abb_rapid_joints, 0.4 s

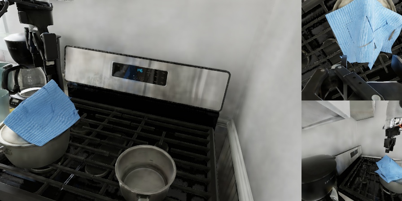R joints -10 -14 -6 -124 -4 110 5, 461 -139 299, -1 -2 -100, 31 95 -2, 73. Camera 124 -605 474, 83 35 -43, 43 -90 10
MoveAbsJ [-9.7,-14.0,-5.6,-123.9,-3.7,110.2,4.6], vmax, fine, tool0;
g_MoveTo 72.9;

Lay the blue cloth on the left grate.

MoveAbsJ [-10.1,-12.8,-6.7,-123.6,-2.7,111.4,2.7], vmax, fine, tool0;
g_MoveTo 73.6;
